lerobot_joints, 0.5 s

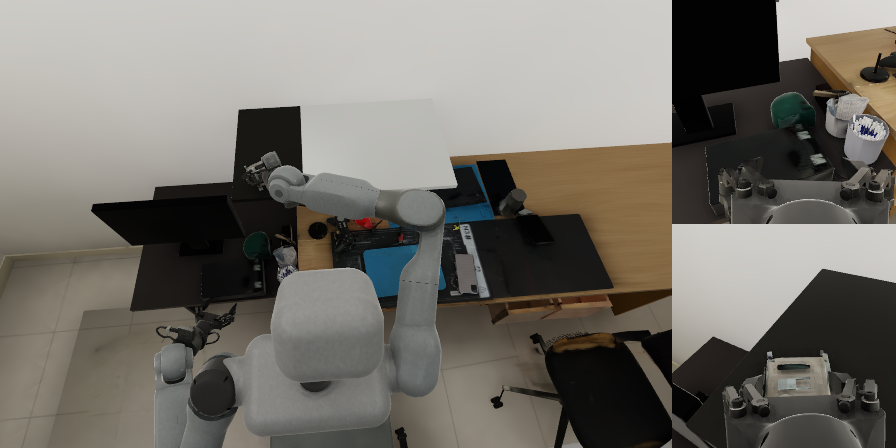R joints 52 78 -77 82 138 -23 39, 661 168 378, 67 40 -63, 51 -86 0, 75. L joints 117 -69 -71 -136 -23 32 33, 293 325 129, 78 -24 -58, -29 -96 0, 89. Camera -88 -42 1328, 48 -3 -88, -7 -100 -1
{"right_j1.pos": 51.5, "right_j2.pos": 77.6, "right_j3.pos": -77.0, "right_j4.pos": 82.3, "right_j5.pos": 137.6, "right_j6.pos": -23.3, "right_j7.pos": 39.3, "right_grip.pos": 84, "left_j1.pos": 116.9, "left_j2.pos": -68.8, "left_j3.pos": -71.3, "left_j4.pos": -135.8, "left_j5.pos": -22.6, "left_j6.pos": 32.3, "left_j7.pos": 32.6, "left_grip.pos": 100}

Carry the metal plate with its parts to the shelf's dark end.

{"right_j1.pos": 50.8, "right_j2.pos": 79.6, "right_j3.pos": -77.4, "right_j4.pos": 79.8, "right_j5.pos": 137.0, "right_j6.pos": -23.4, "right_j7.pos": 38.1, "right_grip.pos": 67, "left_j1.pos": 116.9, "left_j2.pos": -68.8, "left_j3.pos": -71.3, "left_j4.pos": -135.8, "left_j5.pos": -22.6, "left_j6.pos": 32.3, "left_j7.pos": 32.6, "left_grip.pos": 100}
